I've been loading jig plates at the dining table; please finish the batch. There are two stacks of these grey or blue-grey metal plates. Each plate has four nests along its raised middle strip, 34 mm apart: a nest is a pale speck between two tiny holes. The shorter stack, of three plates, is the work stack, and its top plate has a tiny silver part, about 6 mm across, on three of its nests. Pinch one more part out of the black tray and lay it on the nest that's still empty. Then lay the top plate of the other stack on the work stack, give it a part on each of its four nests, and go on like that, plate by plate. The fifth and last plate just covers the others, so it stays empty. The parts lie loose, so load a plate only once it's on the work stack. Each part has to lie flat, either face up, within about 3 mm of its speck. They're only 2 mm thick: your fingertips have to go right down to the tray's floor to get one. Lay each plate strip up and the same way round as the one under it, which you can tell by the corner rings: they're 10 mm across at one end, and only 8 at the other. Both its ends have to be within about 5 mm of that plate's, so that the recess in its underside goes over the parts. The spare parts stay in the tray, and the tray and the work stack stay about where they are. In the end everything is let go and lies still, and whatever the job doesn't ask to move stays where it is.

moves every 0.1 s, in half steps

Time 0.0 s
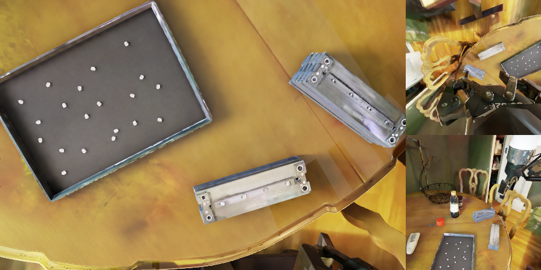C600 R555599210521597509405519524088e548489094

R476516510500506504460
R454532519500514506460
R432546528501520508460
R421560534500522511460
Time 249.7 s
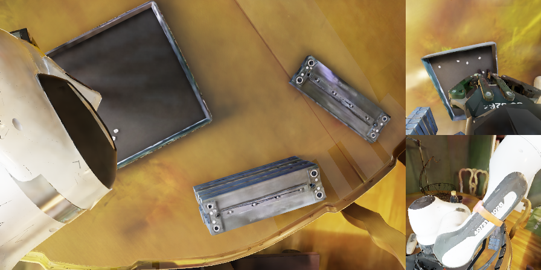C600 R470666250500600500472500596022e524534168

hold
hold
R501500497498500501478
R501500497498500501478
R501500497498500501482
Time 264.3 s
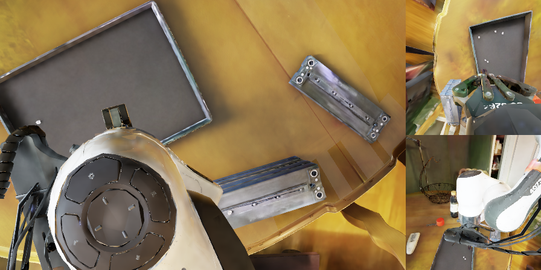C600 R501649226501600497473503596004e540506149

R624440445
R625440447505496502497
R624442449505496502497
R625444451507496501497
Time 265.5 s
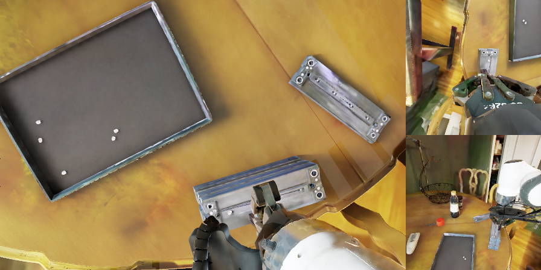C600 R540644206500600497474503596004e551494129

R492502533506496500497
R493502535506496500497
R493498535506496500497
R495496535506496500497
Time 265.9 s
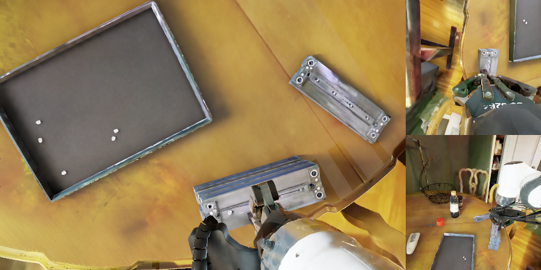C600 R540645206499600497474503596004e551494130

R494494533506496498497
R494494533504496498497
R495494530
R495496526
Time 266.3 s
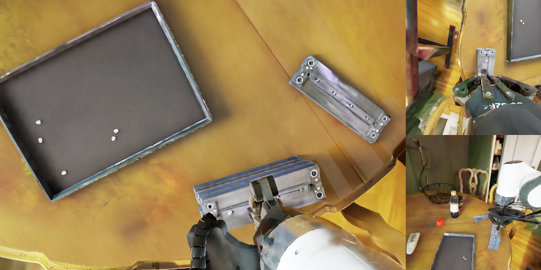C600 R540645208500600499472501596004e551494131

R495498519
R497502508
hold
hold
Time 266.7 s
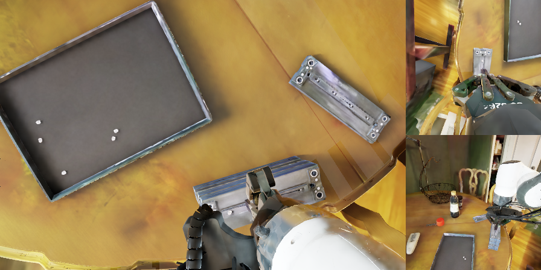C600 R539645210500600500471500596004e551495132

R502498495
R503496497
R503496497
R501496497
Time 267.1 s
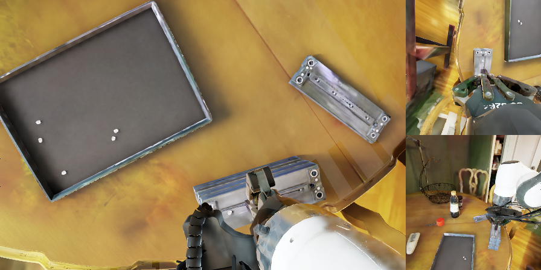C600 R539645210500600499472501596004e551495132

R501496497
R501496497
R502496499
R502496499
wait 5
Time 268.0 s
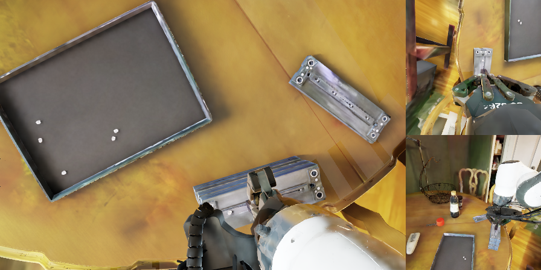C600 R540645210500600499472501596004e551495132

hold
hold
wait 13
R500500500502500499514
R500500500502500499514
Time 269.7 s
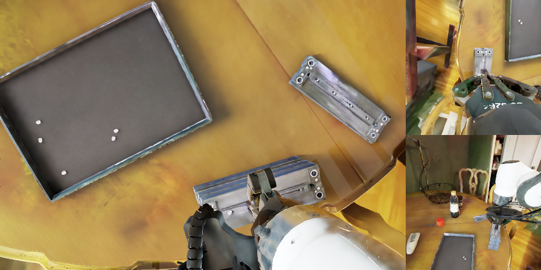C600 R540645210500600499472501596010e551495132

R500500500503500501513
hold
hold
hold
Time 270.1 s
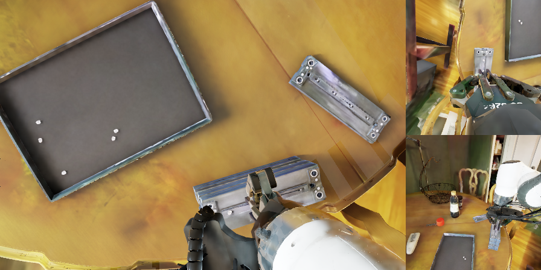C600 R540645210500600499472501596018e551495131

hold
hold
hold
hold
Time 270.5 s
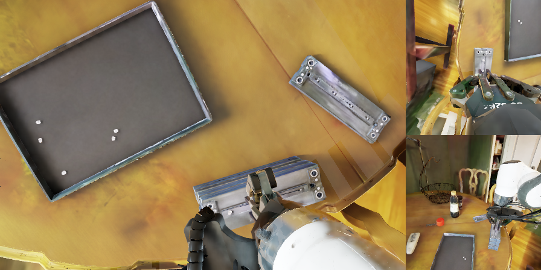C600 R540645210500600500472500596018e551495131

hold
R498492501
R498484501
R498470501
R499460498
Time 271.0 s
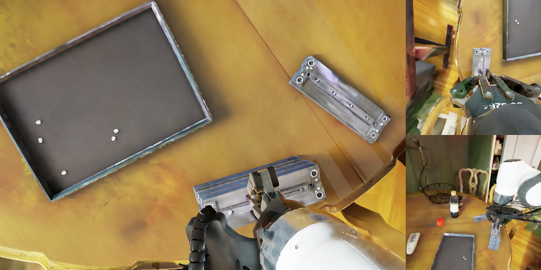C600 R540643211500600501473499596018e551494130

R457462505
R415468513
R375486521
R352502530
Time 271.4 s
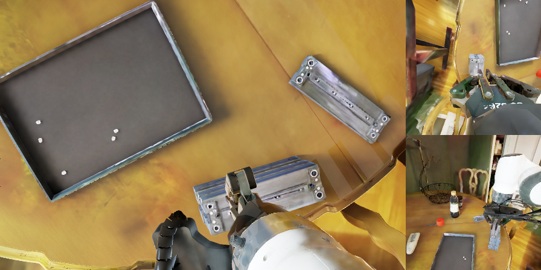C600 R529638212499600502472497596018e549494128

R347520539493500499500
R352536545493500499500
R356550550492500497500
R358560554492500497500
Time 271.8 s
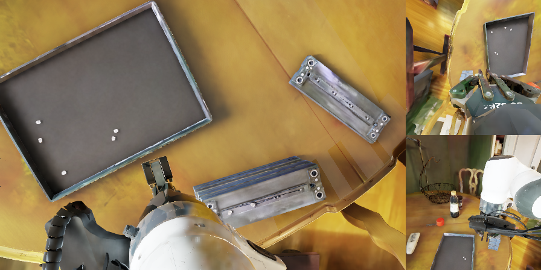C600 R507639216499600502472497596018e544497134

R358566554492502497500
R356570555494502496500
R358574554494502496500
R360580553494500496500
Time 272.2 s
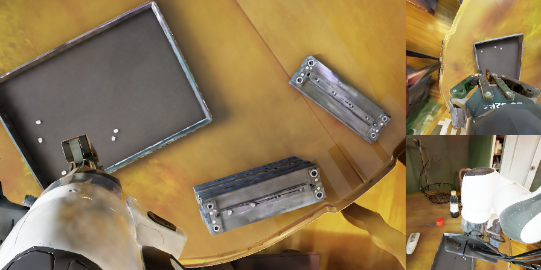C600 R486646220498600501472498596018e536505146

R372596552494500496500
R385614551496500495500
R422606547496502495500
R453592543498502494500
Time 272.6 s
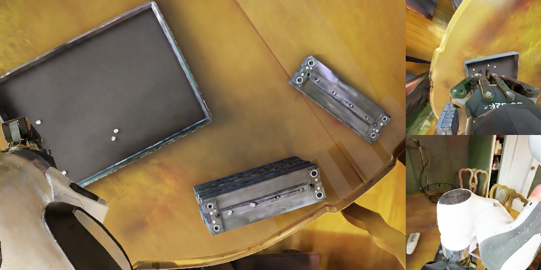C600 R470657224498600500472499596018e528515155

R477570538498502494500
R488552535
R492540529
R494534522
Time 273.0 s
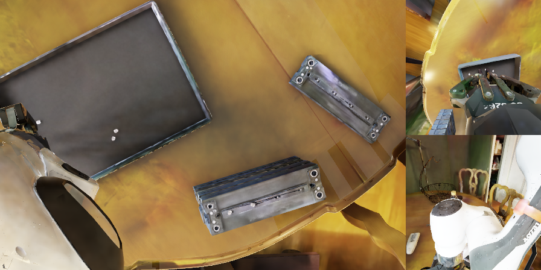C600 R468662228498600500472500596018e526520159

R494532518
R495530513
R495528513
R496526512
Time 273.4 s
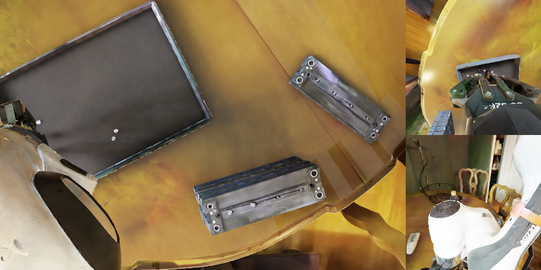C600 R468663229498600500472500596018e525522160

R498526512
R497524510
R499524509
R499524509
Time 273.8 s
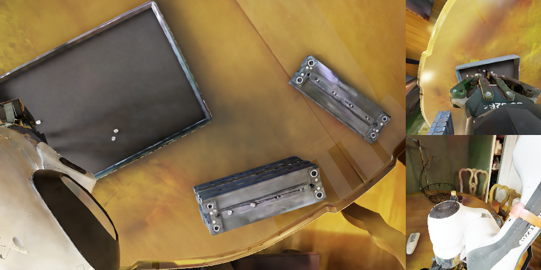C600 R467664229498600500472500596018e525522160

R499522509
R499522507
R498516505
R499508503
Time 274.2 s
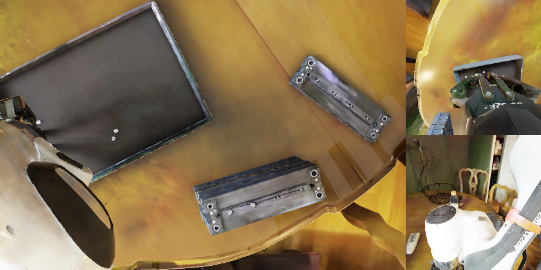C600 R467666230500600499472501596018e524524162

hold
hold
hold
hold
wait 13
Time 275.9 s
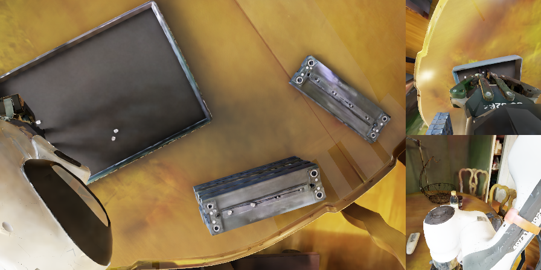C600 R467666230500600499472501596018e524525162

R501500497500500500482
R501500497500500500482
R501500497500500500486
hold
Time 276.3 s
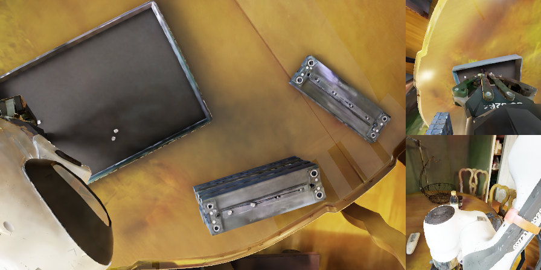C600 R467666230500600499472501596005e524525162

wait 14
R500492496
R500484496
R501470497
R499456498
R530430494
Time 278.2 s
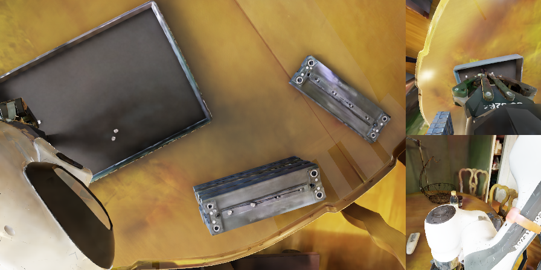C600 R468665229501600499472501596005e525523161

R562408488
R599402479
R625404473
R637412465
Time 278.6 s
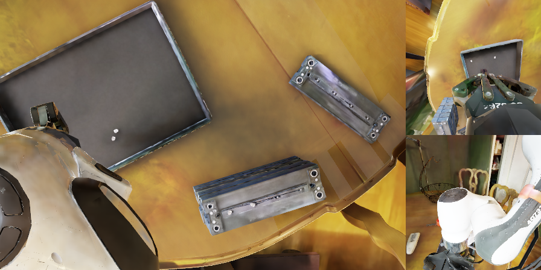C600 R481656228502600500473501596005e531514156

R637422461
R632428459500496504496
R629434460500496506496
R626436464503496507496
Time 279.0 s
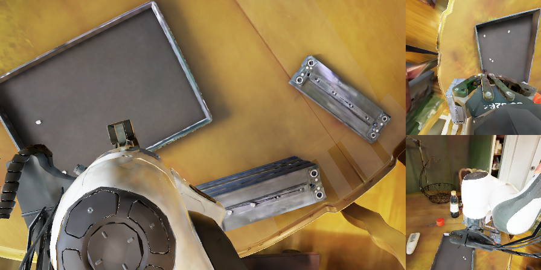C600 R503649223503600498474503596005e540505147

R626438466503496507496
R628440469505496507496
R629442471504496505496
R629446473504496505496
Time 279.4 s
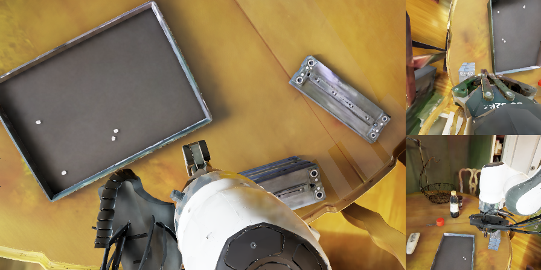C600 R524645217502600497473503596005e547498138

R632448474504496505496
R631460477506496504496
R632468478506496504496
R589486490506496504496
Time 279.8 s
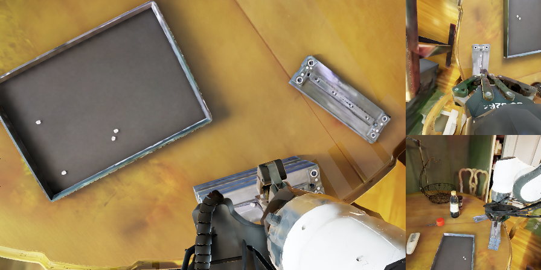C600 R544642211502600496473504596005e552495131

R546498501506496504496
R509504511506496504496
R494506518506496504496
R492506523506496504496
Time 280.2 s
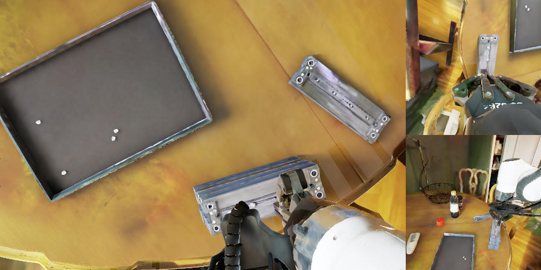C600 R549644209502600497473503596005e553494131

R493506525506496504496
R493502525504496505496
R495500526503496503496
R495496526503496503496
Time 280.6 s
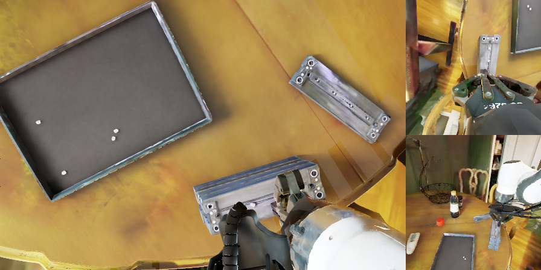C600 R548645209501600497473503596005e553495132

R496494528505496502496
R494494528505496502496
R496494528505496502496
R496494523
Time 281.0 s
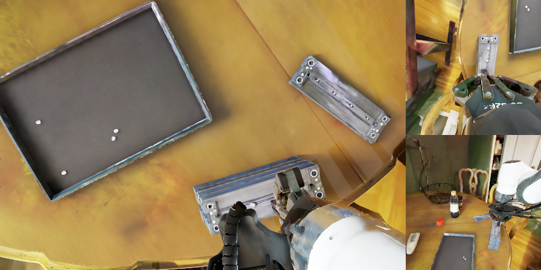C600 R548645210501600499472501596005e553495132

R498494520
R498496516
R497498510
hold
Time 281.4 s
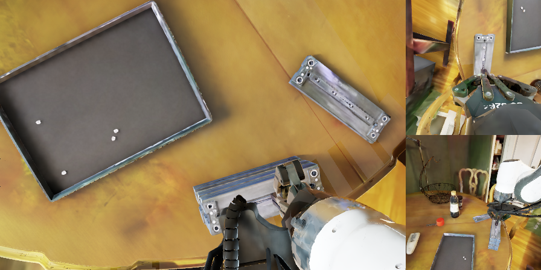C600 R548644212500600500471500596005e553495132

hold
hold
hold
hold
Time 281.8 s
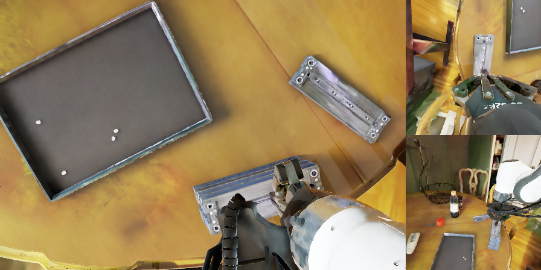C600 R548645212500600500472500596005e553495133

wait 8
R499498498
R499500498
hold
hold
hold
hold
